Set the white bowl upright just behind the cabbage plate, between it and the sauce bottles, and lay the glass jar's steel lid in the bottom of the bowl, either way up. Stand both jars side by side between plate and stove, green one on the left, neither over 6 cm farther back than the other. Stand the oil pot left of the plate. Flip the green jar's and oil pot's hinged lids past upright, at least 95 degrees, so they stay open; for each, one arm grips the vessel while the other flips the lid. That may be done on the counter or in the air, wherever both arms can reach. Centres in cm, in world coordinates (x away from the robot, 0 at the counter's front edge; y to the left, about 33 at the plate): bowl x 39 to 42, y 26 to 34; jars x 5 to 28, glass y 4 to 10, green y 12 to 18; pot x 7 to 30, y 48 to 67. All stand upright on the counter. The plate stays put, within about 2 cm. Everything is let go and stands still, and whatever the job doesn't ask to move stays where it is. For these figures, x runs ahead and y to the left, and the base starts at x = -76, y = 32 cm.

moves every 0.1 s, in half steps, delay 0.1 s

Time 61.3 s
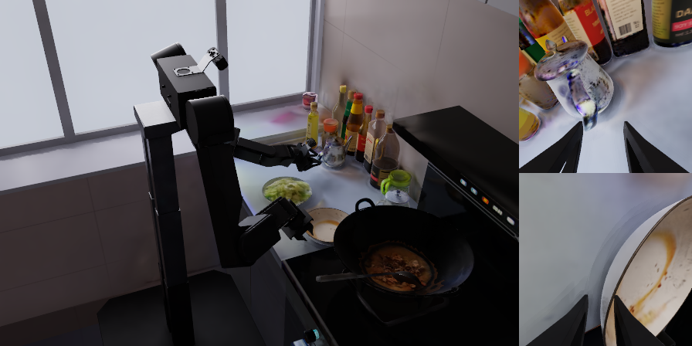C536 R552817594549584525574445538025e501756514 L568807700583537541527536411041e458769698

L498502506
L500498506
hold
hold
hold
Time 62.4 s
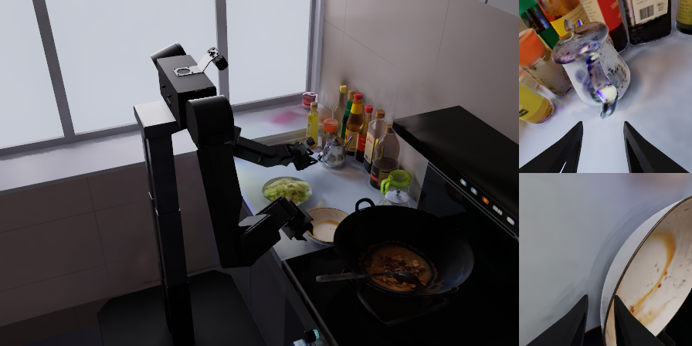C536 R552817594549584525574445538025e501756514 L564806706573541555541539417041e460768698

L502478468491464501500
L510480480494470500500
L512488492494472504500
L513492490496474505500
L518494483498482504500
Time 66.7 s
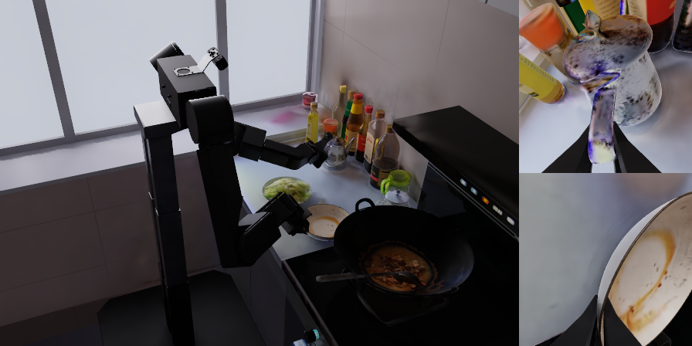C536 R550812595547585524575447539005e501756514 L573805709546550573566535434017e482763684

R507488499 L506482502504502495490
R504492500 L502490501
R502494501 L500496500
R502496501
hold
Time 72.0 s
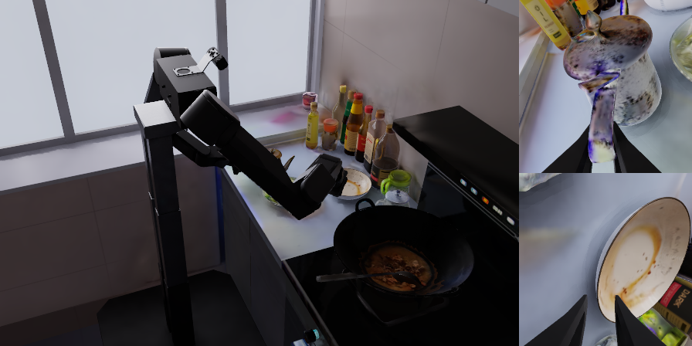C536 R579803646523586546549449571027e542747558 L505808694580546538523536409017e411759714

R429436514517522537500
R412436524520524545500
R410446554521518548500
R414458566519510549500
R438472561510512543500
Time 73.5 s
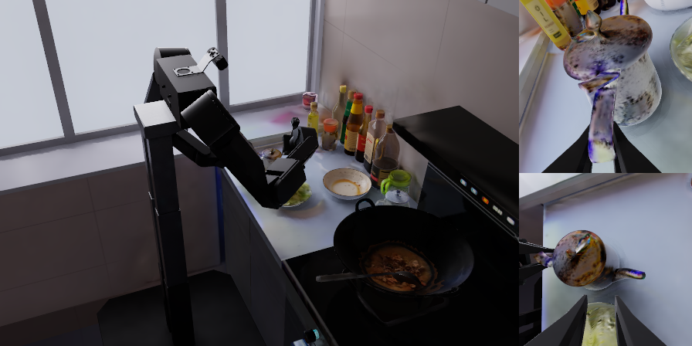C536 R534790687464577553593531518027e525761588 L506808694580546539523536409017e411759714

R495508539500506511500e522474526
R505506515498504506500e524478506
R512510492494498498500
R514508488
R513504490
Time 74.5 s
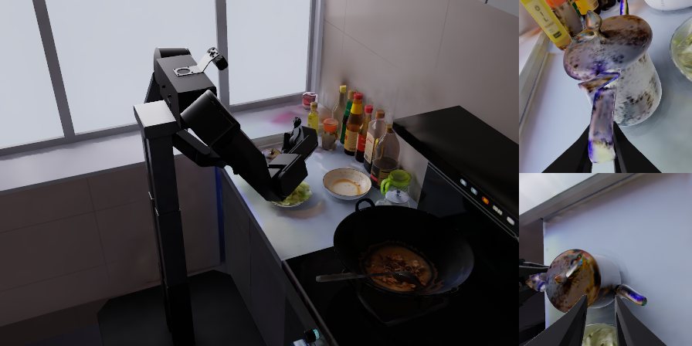C536 R534791690462576553592535516027e527759591 L506808694580546539523536409017e411759714

R502496501
hold
hold
hold
R498516516500500500473
R496534531499500502473
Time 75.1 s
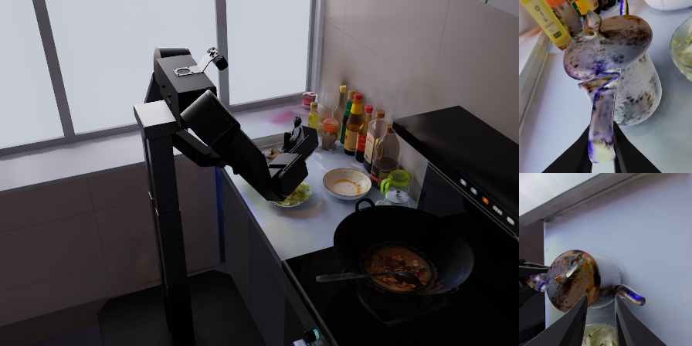C536 R534791691462574555592535517014e528758592 L506808694580546539523536409017e411759714

R486540529496500500487
R470530526
R463516515e499496508
R464510504e499500497
R473504497
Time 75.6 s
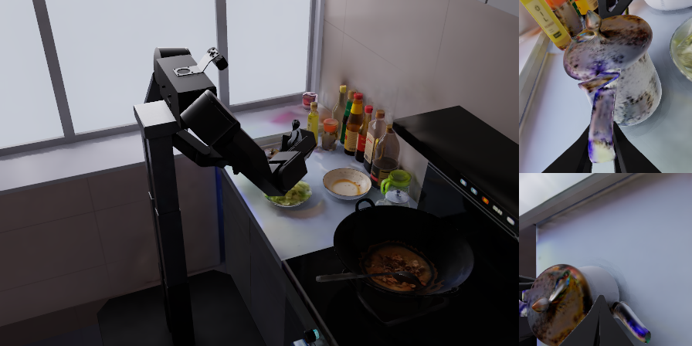C536 R531797696462575554592536515000e528757596 L505808694580546539523536409017e411759714

R488502497
R487490499
R486478498
R476464501
R470458500
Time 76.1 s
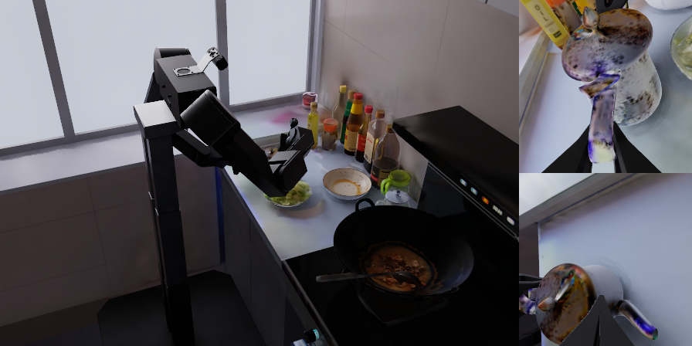C536 R530793695463577553593535514000e528757595 L505808694580546539523536409017e411759714

R455460499e497506486
R449464498e500504485
R447476493501494498500
R443476496
R434488497
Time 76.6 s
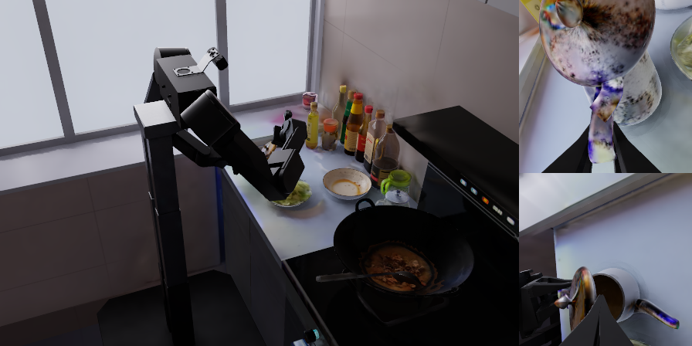C536 R521785695462576553592536514000e528758592 L505808694580546539523536409017e411759714

R432496496e489510489
R436506497e494506489
R441512491502494496500
R464508494
R476506494
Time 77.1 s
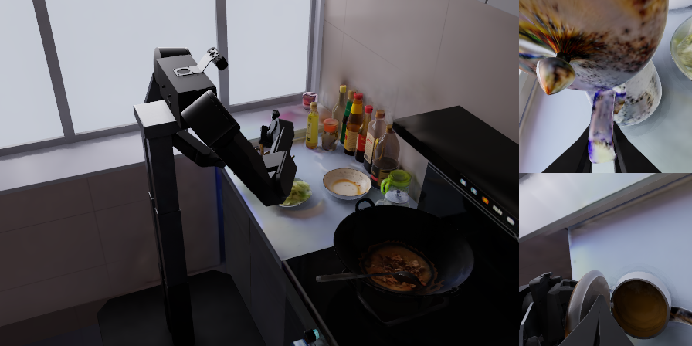C536 R511786694462575554592536516000e526759591 L505808694580546539523536409017e411759714

R523482492
R557464489
R583450489e563452489
R598444493e571440491
R563472494498502495500
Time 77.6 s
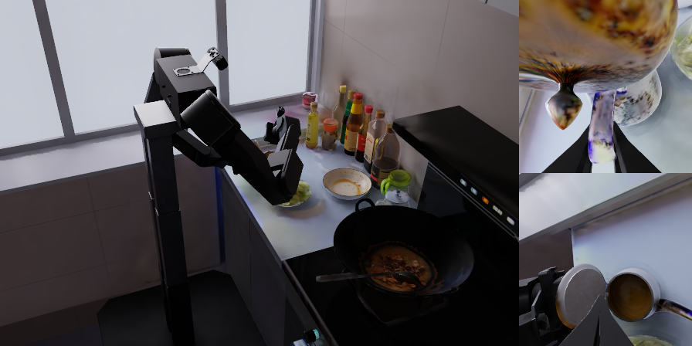C536 R524777692462575555592534517000e532756589 L505808694580546539523536409017e411759714

R519500497
R492510499
R492508499
R491506501
R494506500
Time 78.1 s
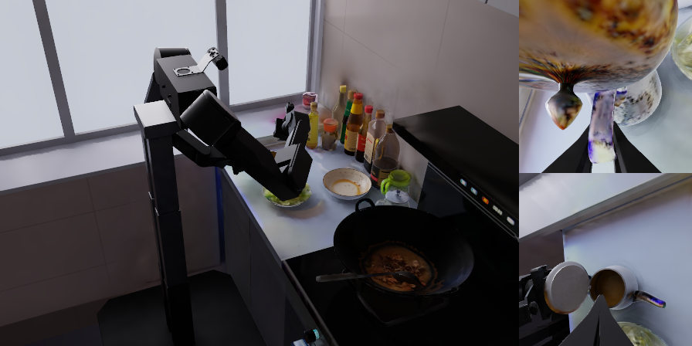C536 R526777692463575554593534516000e536752588 L505808694580546539523536409017e411759714

R496502500
R496500500
R497498503
R497496503
R497496503
R497496501
hold
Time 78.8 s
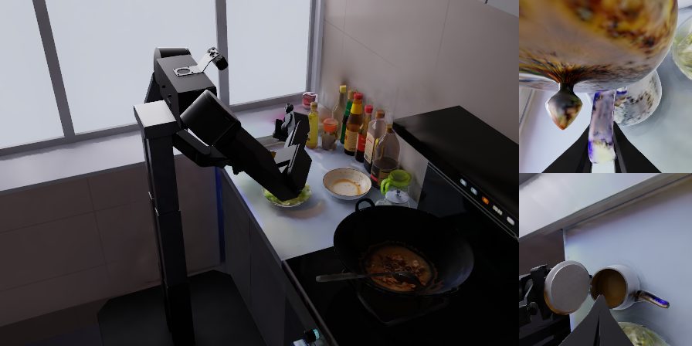C536 R525777692462575554592535516000e536752588 L505808694580546539523536409017e411759714

hold
R520500489501508498540 L500500500501500498525
R542502476500516496540 L501500498501500498525
R576508452497528492531 L480486492500500500521
R607508434496538488511 L462470482
R620504426497544486500 L449458466
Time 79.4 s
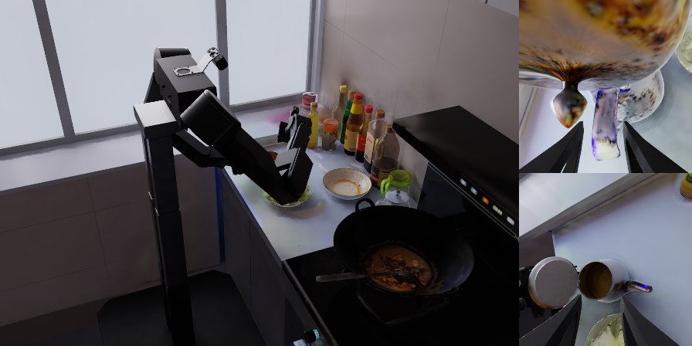C536 R540780684477578558595531495039e536753580 L501806693579547540524536410040e409758713

R618502425498544484500e512496425 L446452464
R612498428498542484500e509494432 L458458470
R618502424496544483500 L470466474
R618500425497546486500 L485478485
R615502422496544488500 L493486491
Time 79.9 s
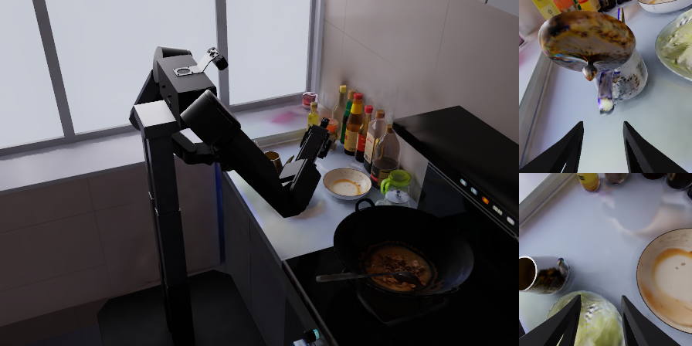C536 R567782667509581558588520457039e538753566 L493800688579547539523536410040e403756713

R617500423497544486500 L498490495
R623502419495546485500 L498490495
R618506419495546487500 L498490495
R622510414493548486500 L497492497
R623506413493548486500 L499496497
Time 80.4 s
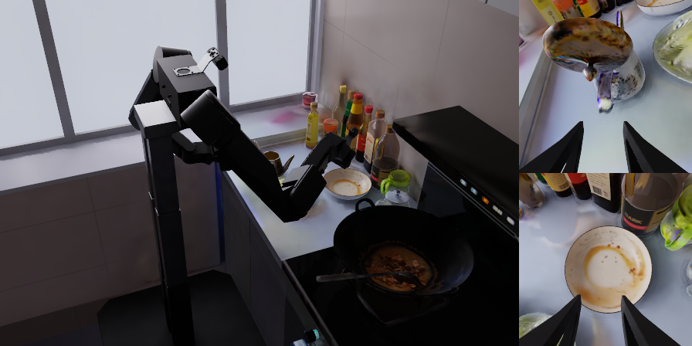C536 R594783651540579547567510426039e538752561 L493800688579547539523535409040e403756713

R623502413493548486500
R620496415493544486500
R614490424495542487500e514486514
R596490436496534488500e512488518
R574494453500528494500
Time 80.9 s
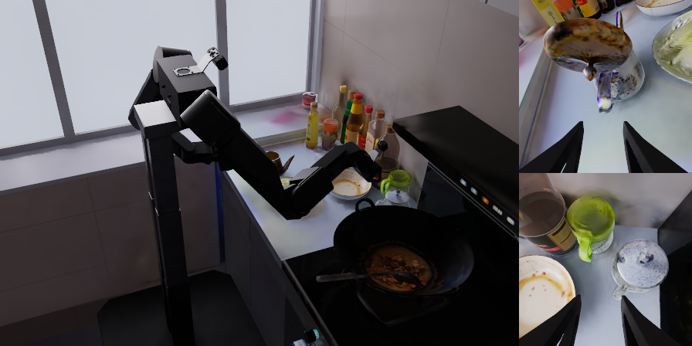C536 R617784634559576527540502408039e540751562 L493800688579547538523535409040e403756714

R554492468498520495500
R544488477498516495500
R528486486500508496500
R516486492
R513486495
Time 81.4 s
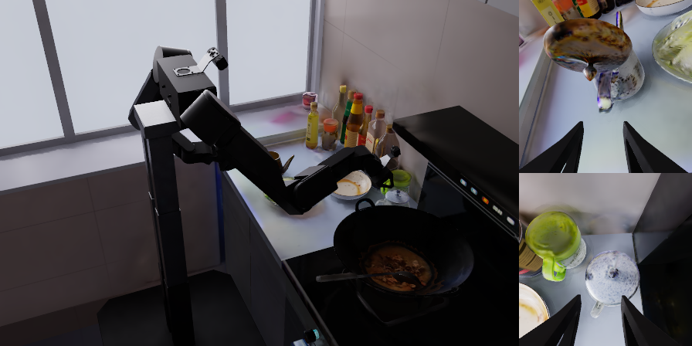C536 R624785630562575521531501405039e541750564 L493800688579547538523535409040e403756714

R513484495
R511486494
R510486496
R508490497
R505494498
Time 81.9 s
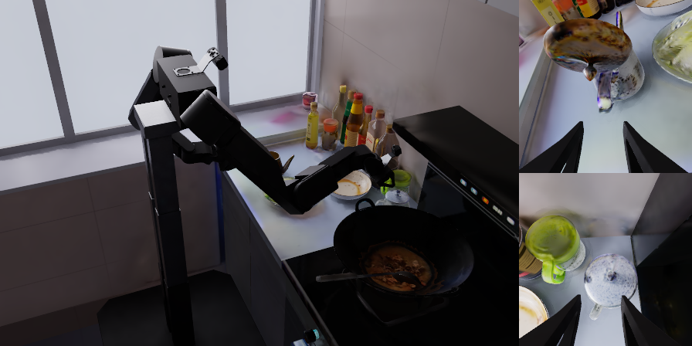C536 R625784629563575521530500405039e541749564 L493800688579547538523535409040e403756714

R503496497
hold
hold
R509504493
R519510486
R525522487
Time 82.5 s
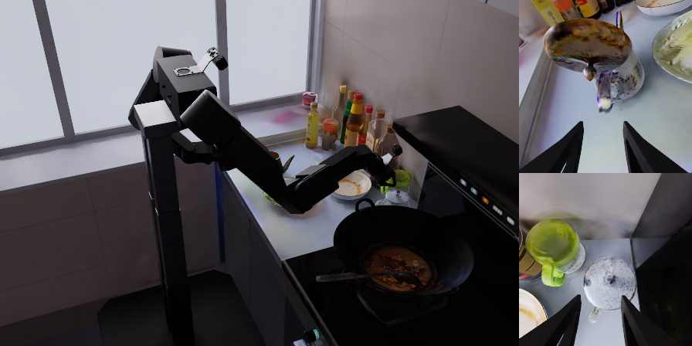C536 R628785629565573521531499405039e542748565 L493800688579547538523535409040e403756714

R525530491
R522540498
R520546510
R511538515
R506528511
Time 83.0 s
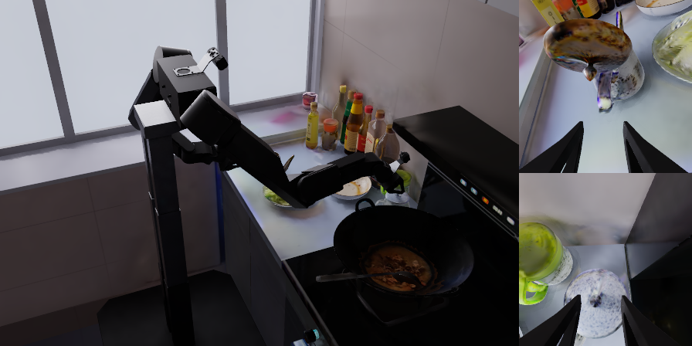C536 R634792628565573520531499405039e544746568 L493800688579547538523535409040e403756714

R502514505
R498508504
R496502509
R496500509
R495500511
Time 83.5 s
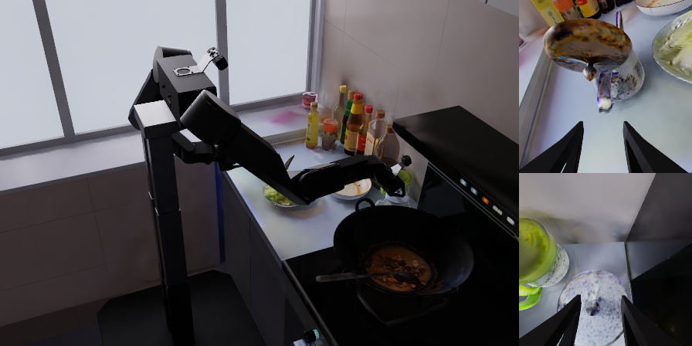C536 R634794627564574519530498405039e545745570 L493800688579547538523535409040e403756714

R495500511
R496498509
R498498504
hold
hold
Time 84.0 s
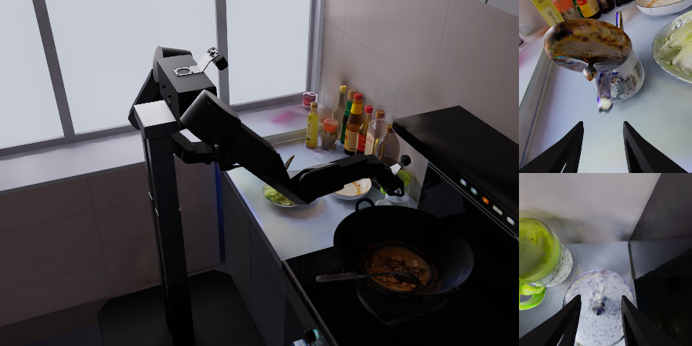C536 R634794629564574520530500405039e545745570 L493800688579547538523535409040e403756714

R500498500498500499461
R500498500498500499461
R499498502500500500475
R499498502500500500490
R499498502498500499490
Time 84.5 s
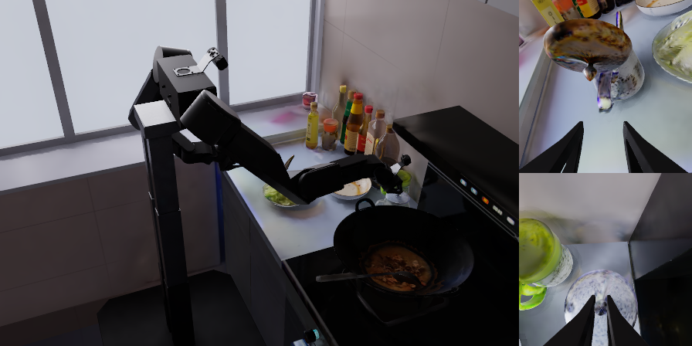C536 R634793629564574520530500405011e545745570 L493800688579547538523535409040e403756714

R499498502498500499490
R499474502
R500450500
R504458500
R510474491500500494490
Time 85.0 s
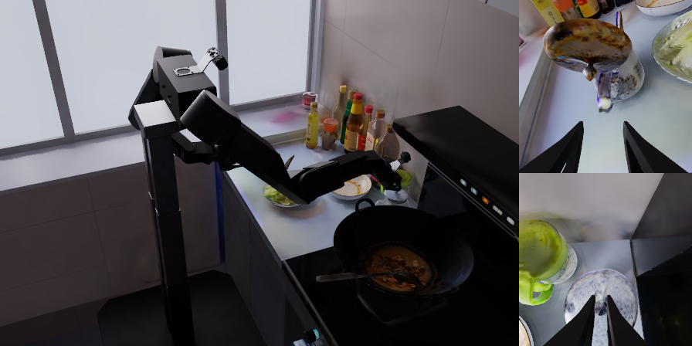C536 R633789631562575521530501405011e545745570 L493800688579547538523535409040e403756714

R507492483
R505496483
R504498484
R504500484
R504502486
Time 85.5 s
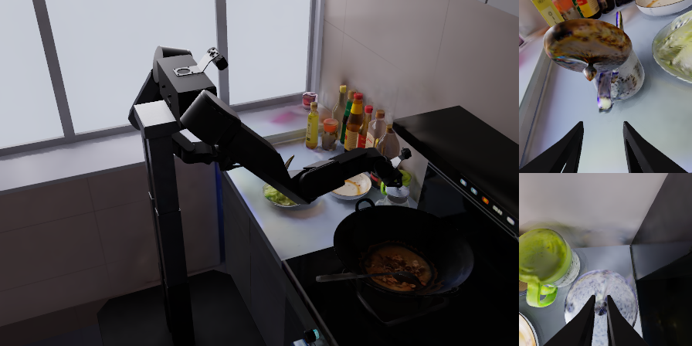C536 R634788629563575520530500404011e546744570 L493800688579547538523535409040e403756714

R500500494
hold
hold
hold
hold
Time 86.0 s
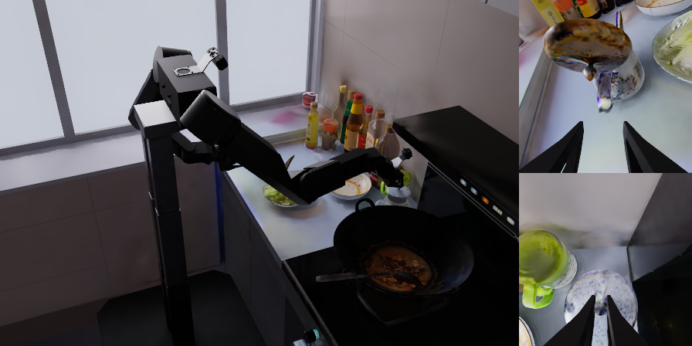C536 R634787629564574520530500404011e545745569 L493800688579547538523535409040e403756714

R483494515500496500490
R465488533500492500490
R444486557500488500490
R432490569500484500490
R439492568503484499490
R447496565504484500490
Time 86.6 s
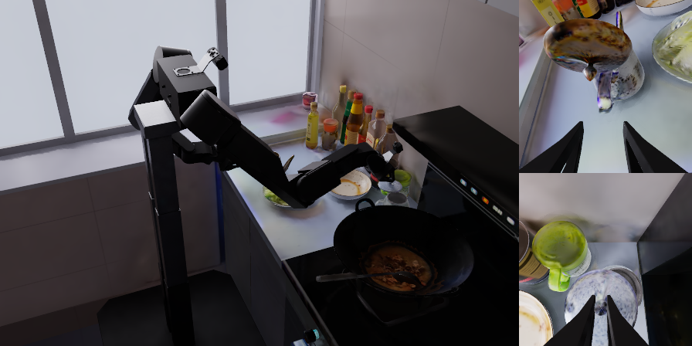C536 R624784637563574523536498407011e543748569 L493800688579547538523535409040e403756714

R447500560504484502490
R442504560502482501490
R422508584502476501490
R403512603501470503490
R396524610501466503490
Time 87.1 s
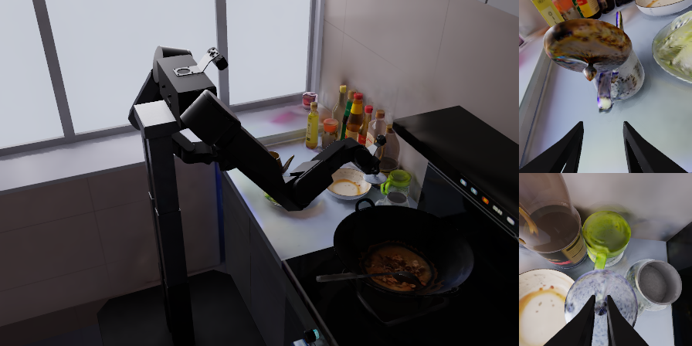C536 R608785654557574535553499415011e538752573 L493800688579547538523535409040e403756714

R401534604502468501490
R420556577501476503490e465528537
R437570558501482503490e466526536
R461582531500492506490
R482586508497498507490
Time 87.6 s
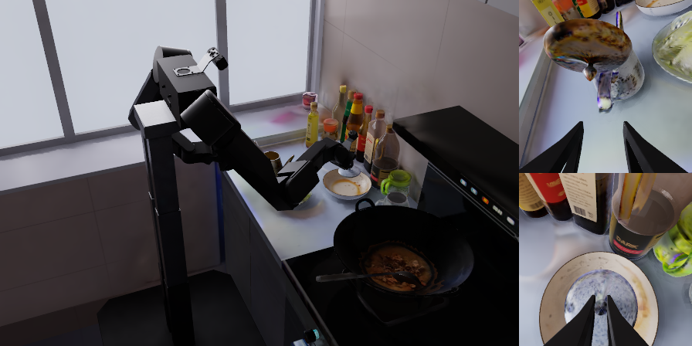C536 R594795669552572546567499426011e534756579 L493800688579547538523535409040e403756714

R491578501498500506490
R488574504498500506490
R482558508497500507490
R482544508497500507490
R485524509
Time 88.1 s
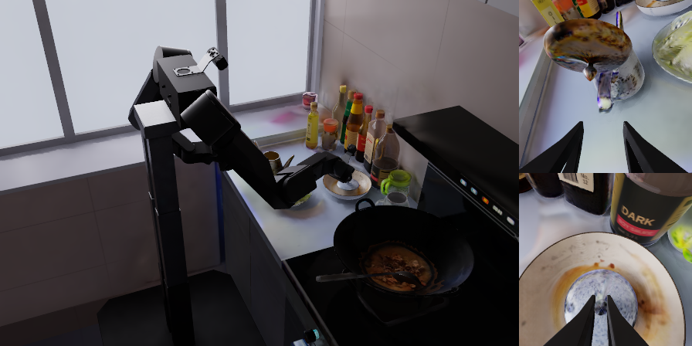C536 R596808668552573544566497425011e532757581 L493800688579547538523535409040e403756714

R485516509
R485510511
R484508513
R484508513
R484508513
R487506510
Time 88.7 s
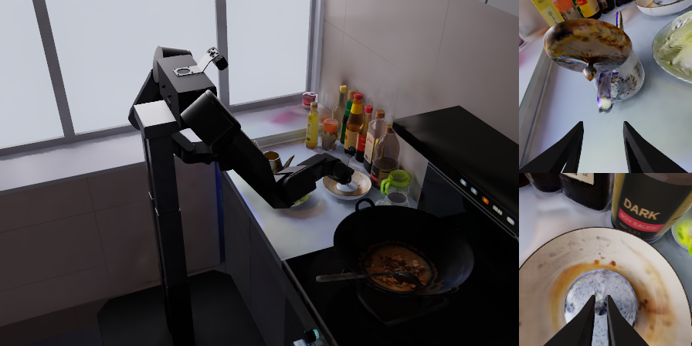C536 R594809669551574544567498425011e532758582 L493800688579547538523535409040e403756714

R494504504
hold
hold
hold
hold
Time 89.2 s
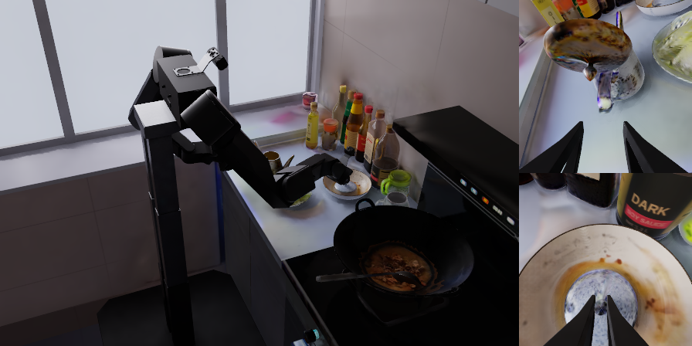C536 R594810669550574544567499426014e531758583 L493800688579547538523535409040e403756714

R500498500502500501540
R500498500502500501540
R501498498500500500540
R501500498500500500540
R501498498500500500540
R501498498500500500532
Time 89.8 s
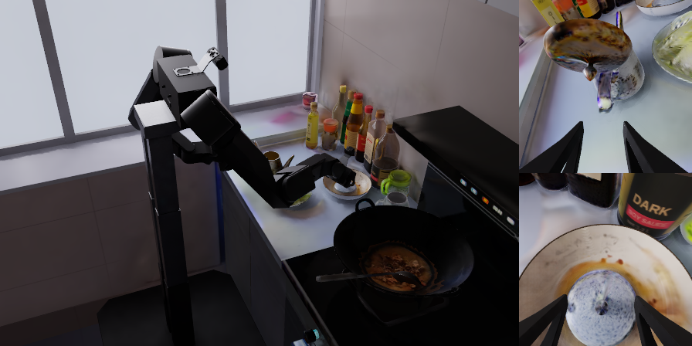C536 R593810669550574545567500426082e531758583 L493800688579547538523535409040e403756714

R500498500500500500515
R501500498500500500505
hold
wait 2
R498476495
R494452493
